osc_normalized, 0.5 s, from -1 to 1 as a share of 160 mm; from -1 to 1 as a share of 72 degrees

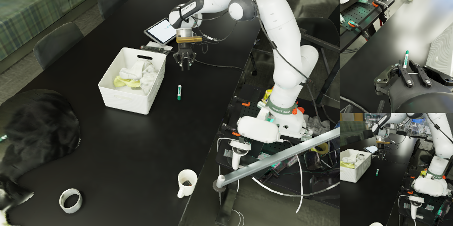R 543 -121 153, -30 46 -84, 81 58 4, 33. Camera 77 1009 1126, 30 -60 -75, -89 -45 0

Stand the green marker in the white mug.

[0.021, -0.055, -0.209, 0.019, 0.034, -0.102, 0.24]
